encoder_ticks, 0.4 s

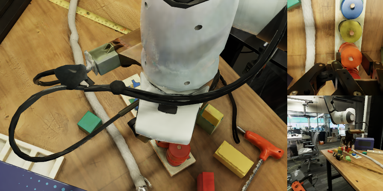R joints 0 22 10 -115 -3 135 -59, 595 111 57, 0 0 -100, -95 31 1, 36. Camera 777 203 560, -36 -29 -88, -66 75 2
2051,2293,2166,745,2009,3589,1373,36

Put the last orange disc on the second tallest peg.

2052,2296,2164,744,2009,3592,1373,55
